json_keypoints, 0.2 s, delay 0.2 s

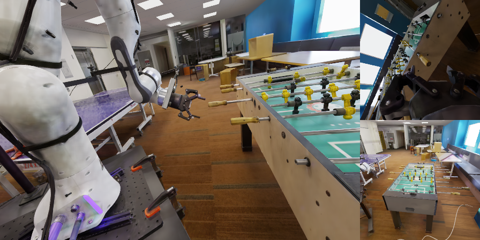R 511 119 172, 66 -65 -37, -59 -14 -80, 88. Camera 142 -426 417, 37 84 -40, 86 -47 -19
{"arm": {"points": [432.1, 197.2, 216.4, 543.1, 126.6, 214.8, 479.6, 111.2, 128.9]}}

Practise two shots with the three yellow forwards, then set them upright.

{"arm": {"points": [444.1, 201.5, 176.1, 561.9, 143.9, 187.4, 505.4, 112.7, 100.7]}}
